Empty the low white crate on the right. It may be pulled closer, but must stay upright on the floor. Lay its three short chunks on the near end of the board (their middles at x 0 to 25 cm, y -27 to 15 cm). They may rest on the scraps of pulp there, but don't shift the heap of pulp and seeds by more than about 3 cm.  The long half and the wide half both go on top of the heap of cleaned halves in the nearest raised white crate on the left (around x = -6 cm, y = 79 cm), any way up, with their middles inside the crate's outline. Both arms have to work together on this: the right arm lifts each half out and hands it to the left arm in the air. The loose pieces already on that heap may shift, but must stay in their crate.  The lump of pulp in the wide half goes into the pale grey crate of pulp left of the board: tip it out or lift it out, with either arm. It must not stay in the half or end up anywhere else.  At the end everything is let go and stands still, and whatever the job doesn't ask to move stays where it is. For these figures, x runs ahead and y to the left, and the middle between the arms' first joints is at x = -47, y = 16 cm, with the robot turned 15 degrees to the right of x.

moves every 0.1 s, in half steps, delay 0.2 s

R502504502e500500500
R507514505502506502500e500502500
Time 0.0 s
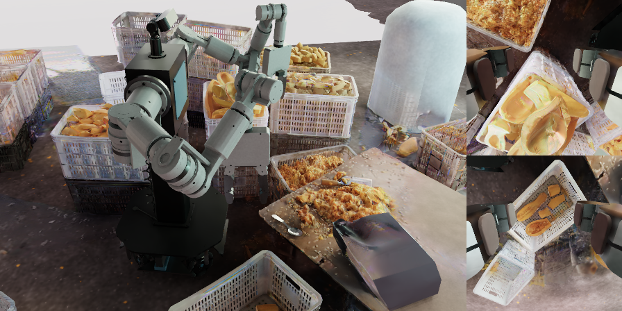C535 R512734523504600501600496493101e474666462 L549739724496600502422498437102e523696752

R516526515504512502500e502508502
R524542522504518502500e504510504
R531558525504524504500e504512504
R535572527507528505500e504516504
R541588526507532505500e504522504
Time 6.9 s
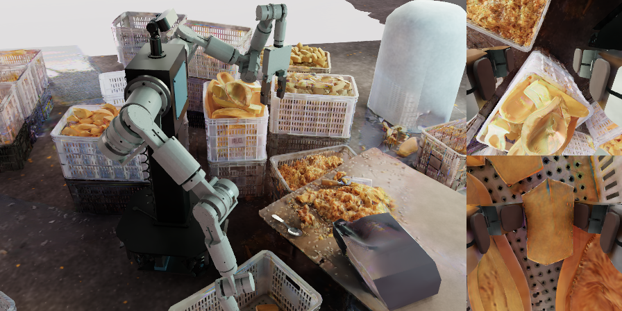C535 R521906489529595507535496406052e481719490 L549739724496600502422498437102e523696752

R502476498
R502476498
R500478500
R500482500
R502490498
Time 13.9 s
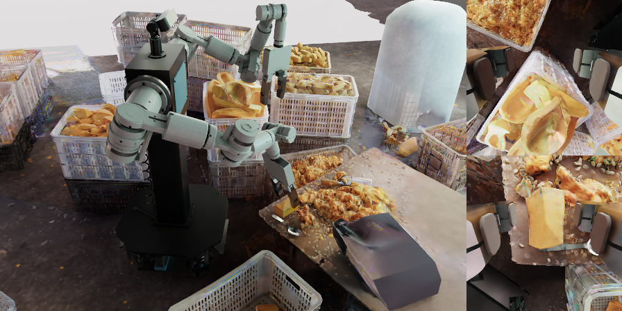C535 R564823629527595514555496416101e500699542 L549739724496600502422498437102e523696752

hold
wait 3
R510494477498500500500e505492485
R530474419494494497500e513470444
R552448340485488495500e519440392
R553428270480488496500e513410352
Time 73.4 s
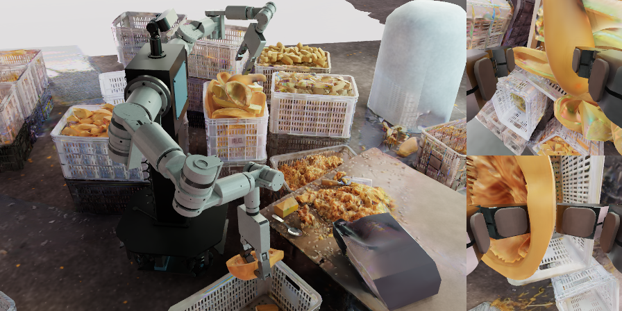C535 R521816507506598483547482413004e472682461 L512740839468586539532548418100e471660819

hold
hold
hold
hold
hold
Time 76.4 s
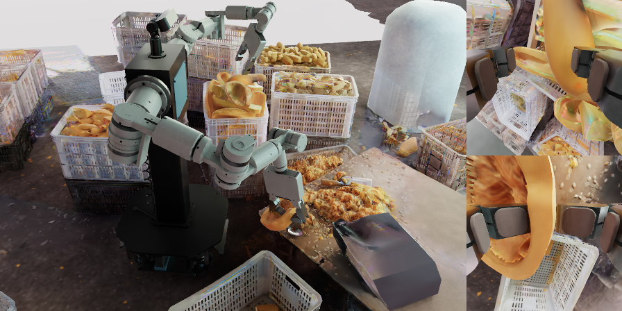C535 R563806585521598505583484447004e499690505 L512740839468586539532548418101e471660819

R490470658510476499497e510504596
R489482594506486499497e504500556
R493494535e500500524
R499500506
hold
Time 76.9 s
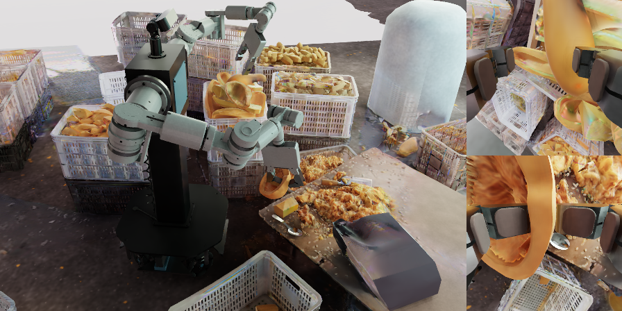C535 R561800619521597516592486463004e503691528 L512740839468586539532548418100e471660819

hold
hold
hold
hold
hold
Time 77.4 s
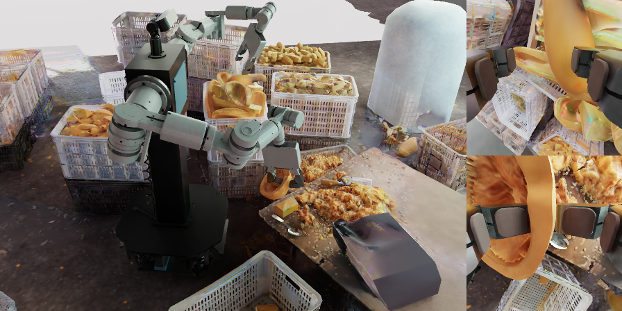C535 R562800618521597515592486462004e503691528 L512740839468586539532548418102e471660819

hold
hold
hold
hold
hold
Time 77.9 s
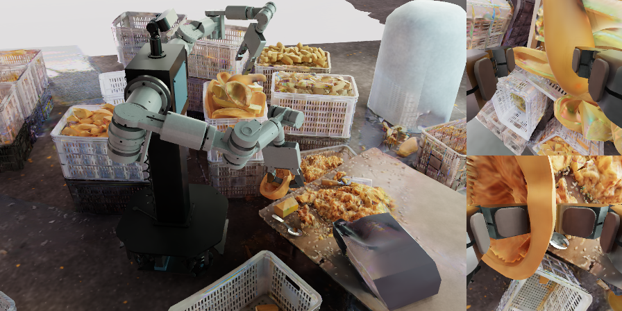C535 R562800618521597515592486462004e503691528 L512740839468586539532548418099e471660819

hold
hold
hold
hold
hold
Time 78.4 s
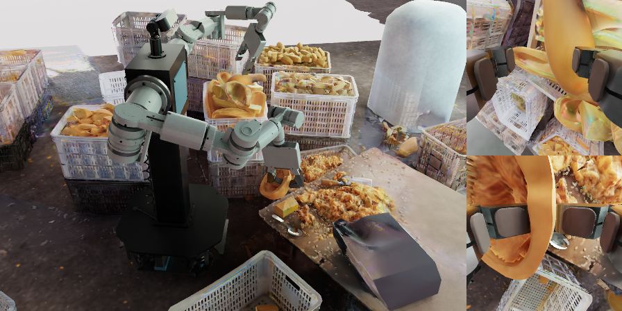C535 R562800618521597515592486462004e503691528 L512740839468586539532548418102e471660819

hold
hold
hold
hold
hold
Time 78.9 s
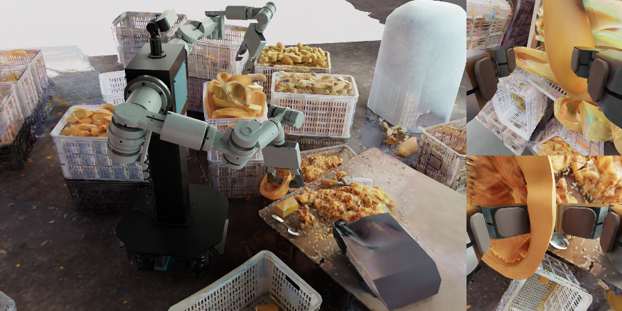C535 R562800618521597515592486462004e503691528 L512740839468586539532548418102e471660819

hold
hold
hold
hold
hold
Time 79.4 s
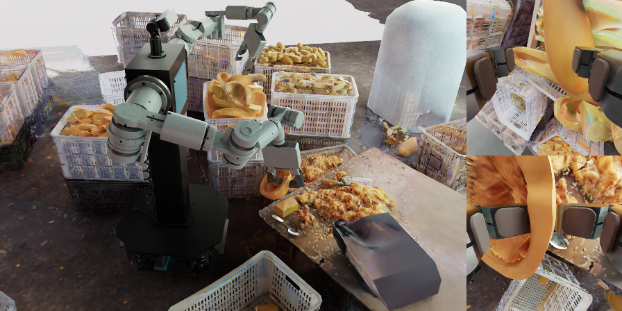C535 R562800618521597515592486462004e503691528 L512740839468586539532548418100e471660819

hold
hold
hold
hold
hold
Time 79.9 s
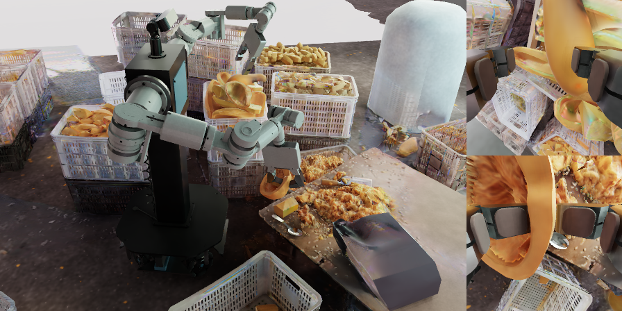C535 R562800618521597515592486462004e503691528 L512740839468586539532548418102e471660819

hold
hold
hold
L518492496500504496500e506504497
L561472486497512490500e529518489
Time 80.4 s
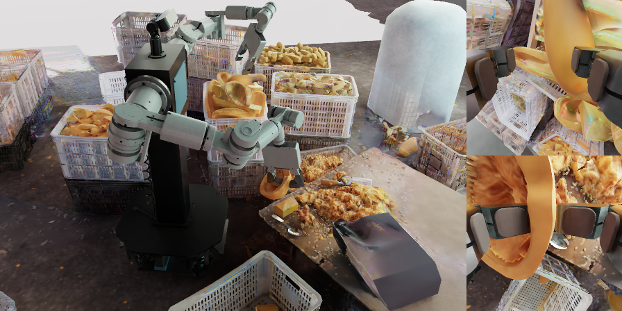C535 R562800618521597515592486462004e503691528 L512740839468586539532548418101e473661818

L607448469494522484500e560532474
L634430450490530481500e582540460
L634420432486532479500e593538444
L615420420482528482500e596532434
L586430417480526486500e588522431
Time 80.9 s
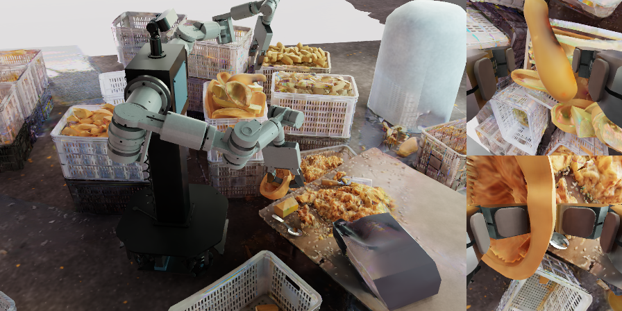C535 R562800618521597515592486462004e503691528 L537726830487592538519539410100e485667812

L559450426483522490500e568514439
L533472450489514493500e542506460
L512490479496504496500e517502484
L503498494
hold
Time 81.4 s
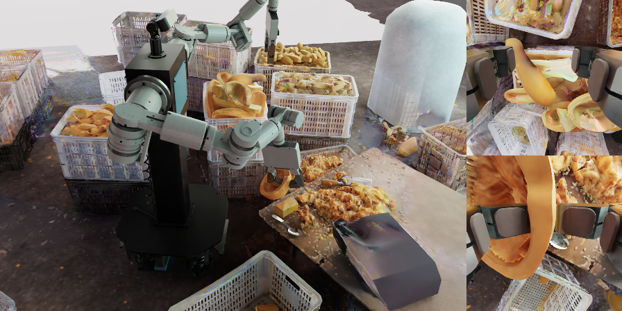C535 R562800618521597515592486462004e503691528 L550715816500596528507528404102e501671800

hold
hold
hold
hold
hold
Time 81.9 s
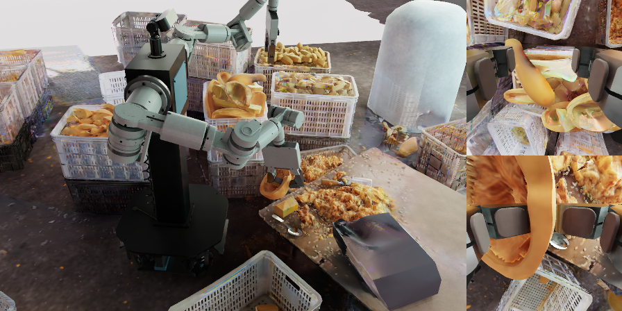C535 R562800618521597515592486462004e503691528 L550715815500596528507527404100e501671799

hold
hold
hold
hold
hold
